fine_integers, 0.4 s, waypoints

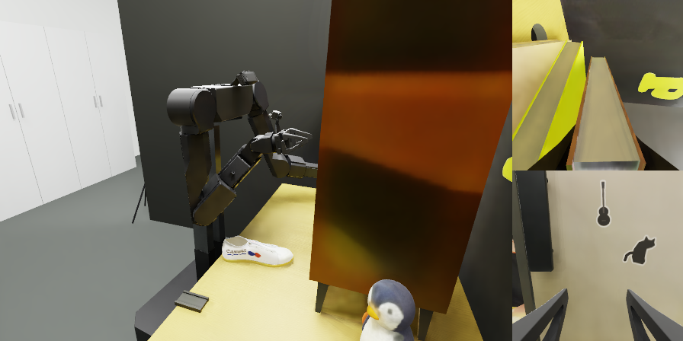R 454 -48 438, 97 8 21, 8 -100 0, 59. L 622 408 132, 90 -44 -8, 10 2 99, 39. Base. Camera 713 -916 653, -43 84 -34, 89 45 0
45402,-4826,43821,-19357,-814,-23970,5943,62249,40801,13186,14211,9537,7961,3914,0,0,0

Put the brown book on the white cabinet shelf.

45404,-4820,43817,-19376,-803,-23941,6003,52121,39063,24904,13849,9678,8405,1,0,0,0
